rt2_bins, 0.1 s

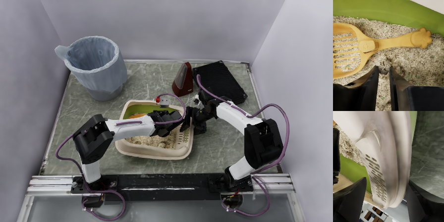R 229 -116 86, 4 53 -85, -9 -84 -53, 60. L 274 20 74, 71 10 -69, 6 -100 -8, 19. Camera -177 8 946, 52 -3 -86, -1 -100 2

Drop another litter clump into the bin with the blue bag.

0 128 128 128 128 128 128 195 129 128 129 128 127 128 255
